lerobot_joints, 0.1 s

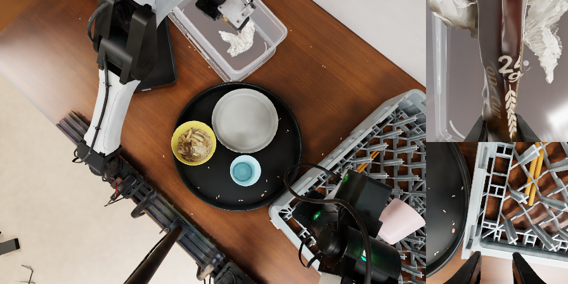R joints 16 77 65 -67 4 13, 254 -188 169, 21 -1 -98, 7 -100 3, 25. L joints 8 139 122 -61 -1 93, 516 317 66, 20 4 -98, -98 -6 -20, 21. Camera 149 6 769, 11 11 -99, 67 -74 -1
{"right_j1.pos": 15.9, "right_j2.pos": 77.0, "right_j3.pos": 64.7, "right_j4.pos": -67.0, "right_j5.pos": 4.5, "right_j6.pos": 12.6, "right_grip.pos": 26, "left_j1.pos": 7.8, "left_j2.pos": 138.6, "left_j3.pos": 122.1, "left_j4.pos": -61.4, "left_j5.pos": -1.1, "left_j6.pos": 93.4, "left_grip.pos": 22}

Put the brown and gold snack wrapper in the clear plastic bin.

{"right_j1.pos": 17.1, "right_j2.pos": 76.8, "right_j3.pos": 64.2, "right_j4.pos": -66.8, "right_j5.pos": 3.2, "right_j6.pos": 14.1, "right_grip.pos": 28, "left_j1.pos": 8.1, "left_j2.pos": 139.2, "left_j3.pos": 119.0, "left_j4.pos": -58.5, "left_j5.pos": -1.1, "left_j6.pos": 94.0, "left_grip.pos": 20}
